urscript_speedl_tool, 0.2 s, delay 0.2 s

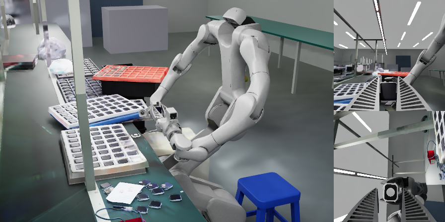R -57 666 1831, 1 -36 -93, 12 92 -36, 52. L -43 635 1786, -33 -22 92, 94 0 34, 36. Camera 861, 0 34 94, 100 0 0

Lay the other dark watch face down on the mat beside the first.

speedl(in_tool([-0.029, 0.005, 0.070, 0.00, 0.00, 0.00]), a=5) # right
rq_move(141) # right
speedl(in_tool([0.000, 0.000, 0.000, 0.00, 0.00, 0.00]), a=5) # left
rq_move(183) # left
